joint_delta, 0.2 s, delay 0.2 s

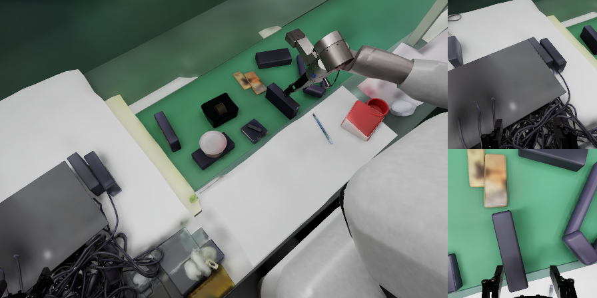R joints 31 70 -38 -101 127 50 -64, 438 -406 100, 32 -10 -94, -23 -97 2, 65. L joints 31 44 -58 -120 -19 54 -64, 365 448 262, 75 -28 -60, -38 -93 -3, 70. Camera 112 167 841, 36 -29 -89, -63 -78 0

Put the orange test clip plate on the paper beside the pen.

R644362433673483586478502
